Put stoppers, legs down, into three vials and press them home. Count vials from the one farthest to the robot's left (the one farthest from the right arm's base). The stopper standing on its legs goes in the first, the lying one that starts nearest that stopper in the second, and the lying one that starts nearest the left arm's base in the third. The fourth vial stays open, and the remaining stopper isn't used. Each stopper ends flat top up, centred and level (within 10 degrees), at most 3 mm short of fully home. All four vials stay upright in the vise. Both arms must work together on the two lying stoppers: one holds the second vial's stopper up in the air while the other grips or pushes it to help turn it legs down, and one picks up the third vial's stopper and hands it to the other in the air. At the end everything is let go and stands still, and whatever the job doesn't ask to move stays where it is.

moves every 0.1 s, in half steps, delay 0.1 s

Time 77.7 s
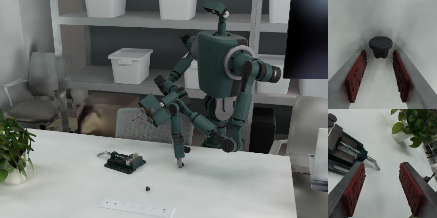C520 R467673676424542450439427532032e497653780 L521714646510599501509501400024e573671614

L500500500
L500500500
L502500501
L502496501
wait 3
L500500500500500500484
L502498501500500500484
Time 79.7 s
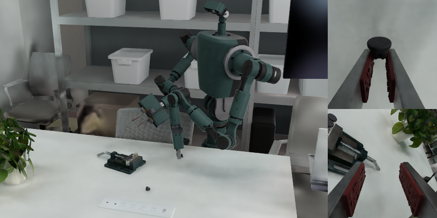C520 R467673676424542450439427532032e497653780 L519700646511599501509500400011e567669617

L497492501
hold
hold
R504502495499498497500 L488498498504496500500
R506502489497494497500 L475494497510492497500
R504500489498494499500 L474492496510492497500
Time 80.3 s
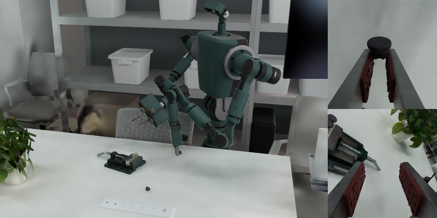C520 R468673675425542449439428532032e497653780 L517699646511599504511502401011e564668617

R504500489498494499500 L474490496510492497500
R505500487499494497500 L474490495511492498500
R503502493 L484494498507494498500
R505500493498496499500 L484496498507494498500
R506502489496494499500 L477492498510492497500
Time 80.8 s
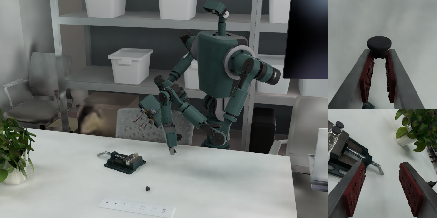C520 R469674672428542445436429529032e497653781 L511697645513598514519512402011e561665617

R505502487498494499500 L474490495510490497500
R505502487498494499500 L474492496511492498500
R504500489499496497500 L477492498511492498500
R504500491499494497500 L477492498511492498500
R506502489496492499500 L475492497511492498500
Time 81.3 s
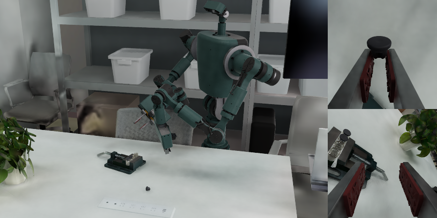C520 R471674669432542440433431527032e496652781 L504695644514596525527521406011e557662617

R505502487496494499500 L473490498512490496500
R505502487499494497500 L473490498512490496500
R503500493 L482492497507494498500
R503500493498496499500 L481492499509492499500
R507500488496492499500 L477492500514490497500
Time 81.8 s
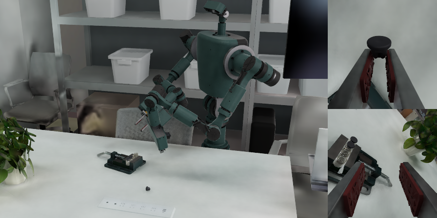C520 R472674666436542435430433525032e495652782 L498693644514592536536529411011e553658617

R507502488496492499500 L475490499514488497500
R504502489499494497500 L475490499511490498500
R504500489499492497500 L475490499514490497500
R507500488496492499500 L474490501517488496500
R505502487496492499500 L474490501517488496500
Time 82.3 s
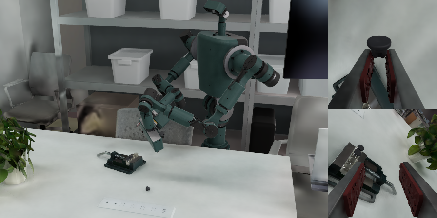C520 R474675662442542430427435521032e494652783 L491691643513586550546539421011e550654617

R504502491499494497500 L480492501511490498500
R503502493499494497500 L480490501511490498500
R507502488497490497500 L476490502517488496500
R507500488496490499500 L473488503517486496500
R505500487496490499500 L473488505519484494500
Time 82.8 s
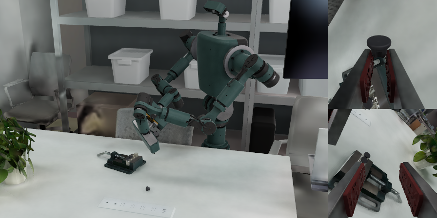C520 R475675660448541425424437517032e492652785 L486689644510578561555547431011e547651616

R505502487497490497500 L474488505519484494500
R504502491497492497500 L480490503517486496500
R504502491497492497500 L481490506516488497500
R504500491497490497500 L481490506517488496500
R503500493496492499500 L483492506517488496500
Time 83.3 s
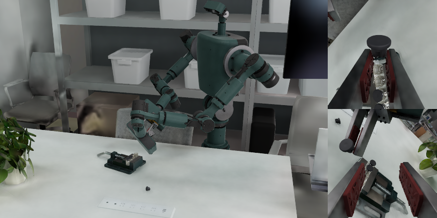C520 R477675656457540419421440512032e491652786 L480687645504566575566555448011e545647616

R501500496 L488494504510490497500
R502500494498494499500 L490494505510492497500
R503500493497492497500 L489494507512490496500
R501502496499494497500 L490494505512490496500
R501500496498494499500 L492494505511490498500
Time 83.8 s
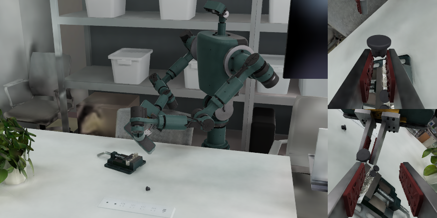C520 R477675655463539416420441509032e489651788 L476685647498556583573558463011e545646616

R501500496 L494496504507494498500
L496498505507494498500
L493496506509492499500
L494498504510494497500
L494496504510494497500
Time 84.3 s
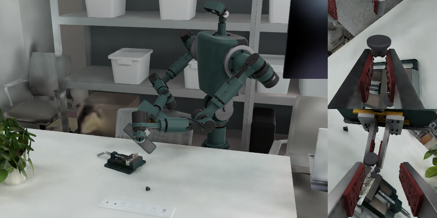C520 R477676654464538415419442508032e489651788 L474684648493549587576559473011e546648616

L496496505507494498500
L496496505507494498500
L497498503507496498500
L497498503504496500500
L496496505504494500500
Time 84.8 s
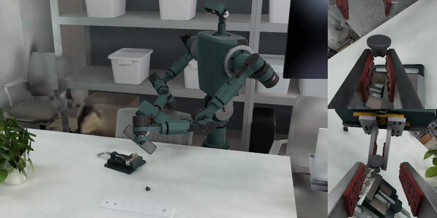C520 R477676654464538415419442508032e489651788 L473683649490544589578559480011e546649617

L498498506507494498500
L498498506507496498500
L498498506507496498500
L498498506507494498500
L499498504507494498500
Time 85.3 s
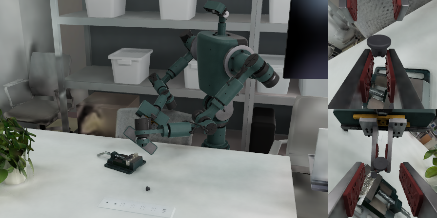C520 R477676654464538415419442508032e489651788 L472683651486538591580559488011e547651618

L497498503507496498500
hold
hold
hold
hold
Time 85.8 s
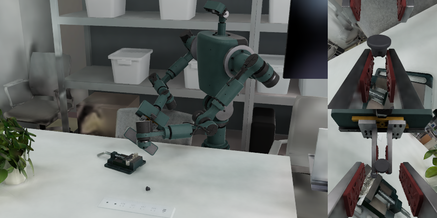C520 R477676654464538415419442508032e489651788 L472682651484535592581559492011e548652619

hold
L502498505
L503496510
L503498510
L503498508
L504498506
L502498505
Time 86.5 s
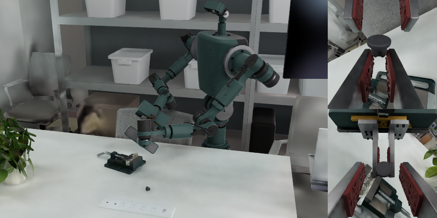C520 R477676654464538415419442508032e489651788 L473681653484535592580559492011e549654621

L502498505
L502498505
L502500505
L502498505
L502498505
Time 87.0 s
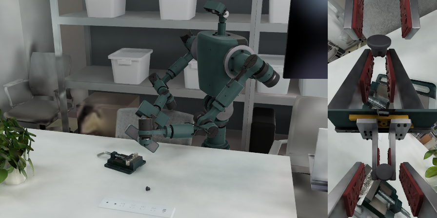C520 R477676654464538415419442508032e489651788 L473680655484534592580559492011e550655622

L502498505
L502498505
L502498505
L502498505
L502498505
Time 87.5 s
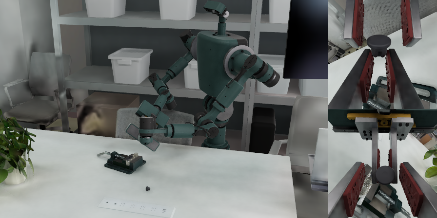C520 R477676654464538415419442508032e489651788 L474679656484534593580559492011e550656623

hold
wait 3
L503502499
L503504499
L503504499
hold
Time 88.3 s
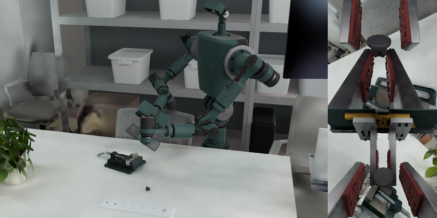C520 R477676654464538415419442508032e489651788 L474680657484534593580559492011e551657624

hold
hold
hold
R500500500500500500468
R500500500500500500468
R500500500500500500484
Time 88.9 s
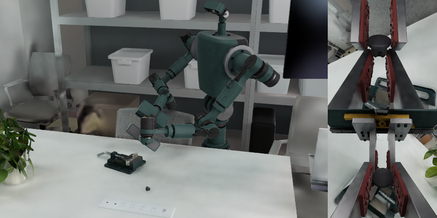C520 R477676654464538415419442508017e489651788 L474680657484534593581559492011e551657624

R500500500500500500484
R500500500500500500484
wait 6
L500500500500498500534
L500500500500498500534
L500500500501500498520
hold
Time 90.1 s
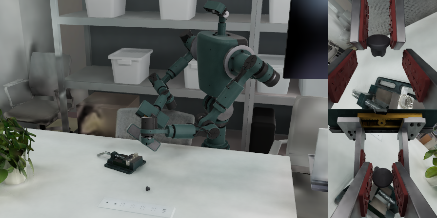C520 R477676654464538415419442508017e489651788 L474680656483534592580559493044e551657623

hold
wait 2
L500498489
L500496477
L502494473
L501496481
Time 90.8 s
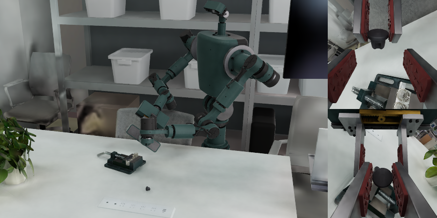C520 R477676654464538415419442508017e489651788 L475680653484535592581558492044e551656621

L503494482
L507492477
L509492476
L509492476
L509492476
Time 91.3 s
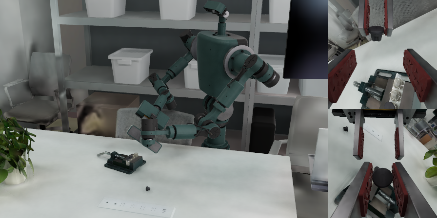C520 R477676654464538415419442508017e489651788 L476678647484535592581558492044e551654618

L507490475
L507492475
L511494476
L513496477
L513496477
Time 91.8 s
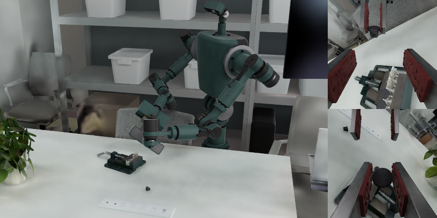C520 R477676654464538415419442508017e489651788 L479676640484535592581558492044e552653614

L512496479
L509498482
L508498484
L508496486
L508498486
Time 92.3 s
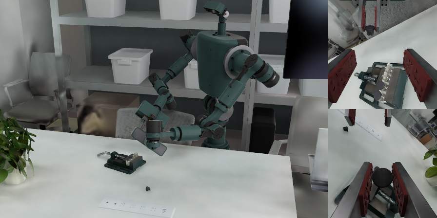C520 R477676654464538415419442508017e489651788 L482675636484535592581558492044e553653611

L507498488
L506498489
L503500493
L503500493
L503498493
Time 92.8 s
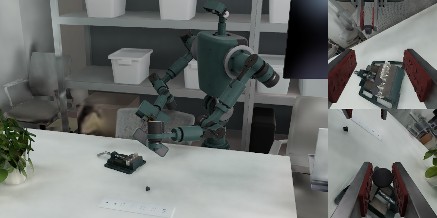C520 R477676654464538415419442508017e489651788 L483675633484535592581558492044e554652609

L503498493
L503498493
L503498493
L502498494
L502498494
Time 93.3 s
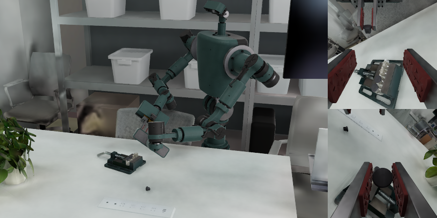C520 R477676654464538415419442508017e489651788 L484675631484535592581558492044e554652608

L502498494
L502498494
L503498493
L503498493
L502500494
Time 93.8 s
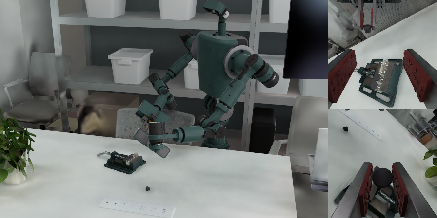C520 R477676654464538415419442508017e489651788 L485674629484535592581558492044e554651607

L502500494
L502498494
L501498496
hold
hold
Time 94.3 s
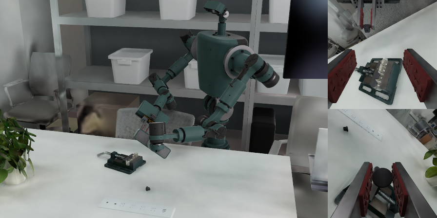C520 R477676654464538415419442508017e489651787 L485674628484535592581558492044e555651606

hold
R499506497501500496490e499496497
R497524490503504486490e501490485
R492542482507510477490e507484471
R490554477508516469490e514476458
R486556475508522462490e516470453
R479550475506526462490e520466448
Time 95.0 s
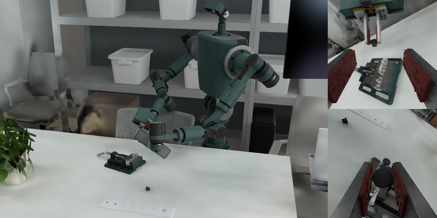C520 R474687650465552422409462516017e491646780 L485674628484535592581558492044e555651606

R476538478502530460490e524464449
R474526479500532461490e525464452
R473512481498530467490e525466456
R478500485495526473490e522472465
R483494487495522479490e518478475
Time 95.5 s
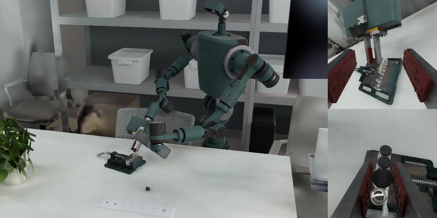C520 R467694645463563432410495543017e497638768 L485674628484535592581558492044e555651606

R490494492496514488490e513488483
R497498497e504496495
hold
hold
hold
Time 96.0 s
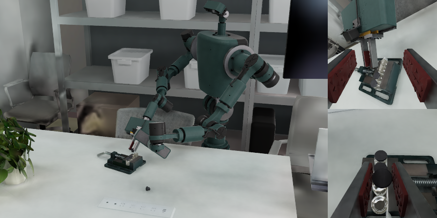C520 R465693644462564433413500549017e499636765 L485674628484535592581558492044e555651606

hold
R500502500
R500504500
R503504499
R503506499e515518501
R500506500e517520500
R503508499
R503506499
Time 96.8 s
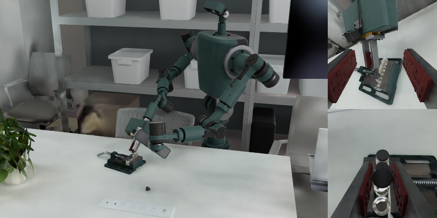C520 R465694644463564433413500549017e502638765 L485674628484535592581558492044e555651606

R502506501
R502506501
R502506501
R500504500e515514499
Re515512499
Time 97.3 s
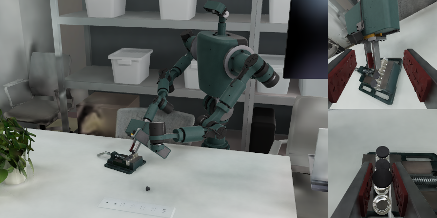C520 R466695644463564433413500549017e503639765 L485674628484535592581558492044e555651606

R503502499
hold
hold
hold
hold
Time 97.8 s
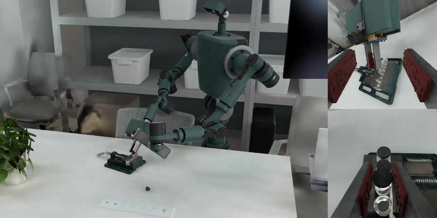C520 R466696644463564433413500549017e505640765 L485674628484535592581558492044e555651606

R500504500
R499506502
R499504502
R497504501
R497504501
hold
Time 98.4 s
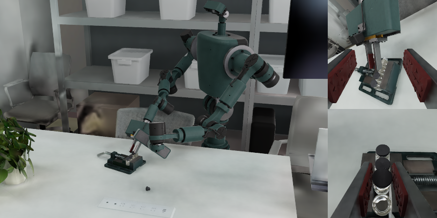C520 R466697644463564433413501549017e505640765 L485674628484535592581558492044e555651606

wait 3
R500504500
R500506500
hold
R500504500
R500504500
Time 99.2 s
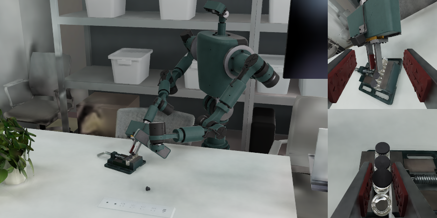C520 R466698644463564433413501549017e505641765 L485674628484535592581558492044e555651606

hold
R499504502
R500506500e513510501
R500504500e513508499
R500500500
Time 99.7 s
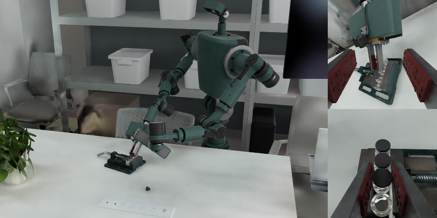C520 R466699644463564433413500549017e507642764 L485674628484535592581558492044e555651606

R500500500
hold
hold
R500500500500500500514
R500500500500500500513
R500500500500500500506
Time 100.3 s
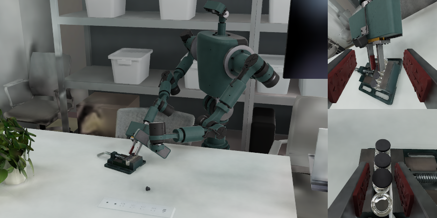C520 R466699644463564433413500549031e507642765 L485674628484535592581558492044e555651606

hold
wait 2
R501488503
R502478505
R501486503
hold
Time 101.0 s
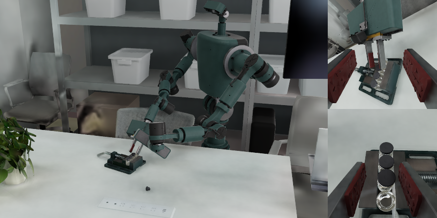C520 R467696645463564432412501548031e505642766 L485674628484535592581558492044e555651606

hold
hold
R497498501500500500476
R497496501500500500476
R497496501500500500491
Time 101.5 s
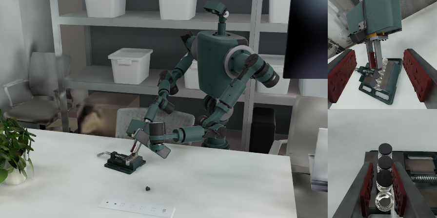C520 R467696645463564432412501548012e505642766 L485674628484535592581558492044e555651606

hold
R500500500
R500504500
R500506500
R500504500e513508499
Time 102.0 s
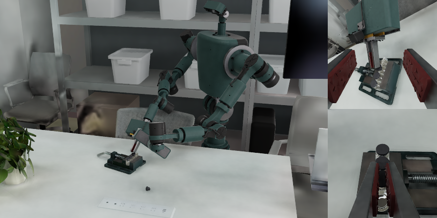C520 R466696645463564433413501549005e505642766 L485674628484535592581558492044e555651606

R500504500e513510499
R503506499
R500506500
R502506501
R500506500
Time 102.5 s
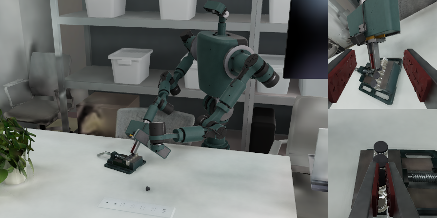C520 R466697645463564433413500549005e507643766 L485674628484535592581558492044e555651606

hold
R500502500
R500504500
R500506500
R500504500
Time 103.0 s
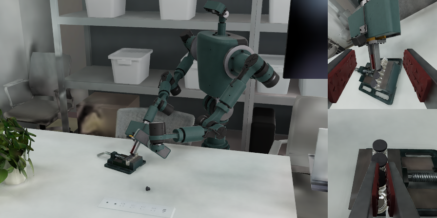C520 R465698645462564433413500549005e507643765 L485674628484535592581558492044e555651606

R500500500
hold
hold
hold
R500486500500500500540
R500470500500500500540
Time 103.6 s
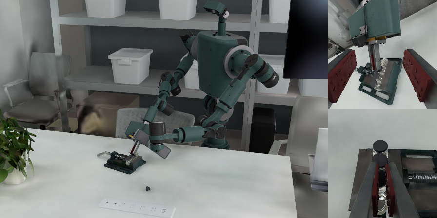C520 R466698645463564433412500548020e506643766 L485674628484535592581558492044e555651606

R505452510500500500525
R506436524500500500507
R509436533
R511442538
R507470522e491516518
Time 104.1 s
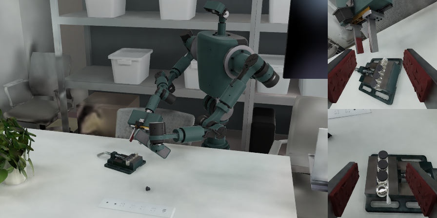C520 R469684650464564432412501548045e498644771 L485674628484535592581558492044e555651606

R500494504e507512503
hold
hold
hold
hold
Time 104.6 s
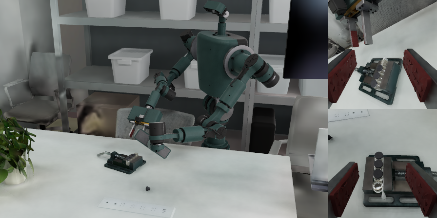C520 R468681652463564433413500549045e497645774 L485674628484535592581558492044e555651606

hold
hold
hold
hold
hold
